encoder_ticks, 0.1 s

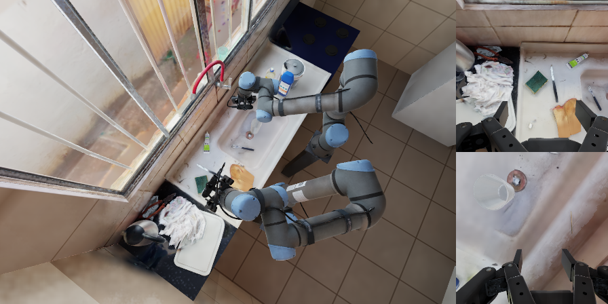R joints -64 -101 -107 -61 85 -98, 549 -193 240, 6 -8 -100, 84 55 0, 55. L joints -44 -54 -110 -85 70 39, 377 347 526, 48 0 -88, 3 -100 2, 88. Camera 268 392 1474, 15 -22 -96, -84 -55 0
1317,897,830,1352,3010,928,55,1544,1429,800,1082,2845,2495,88

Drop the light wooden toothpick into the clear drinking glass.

1348,796,850,1445,2983,853,55,1544,1429,800,1082,2845,2495,88
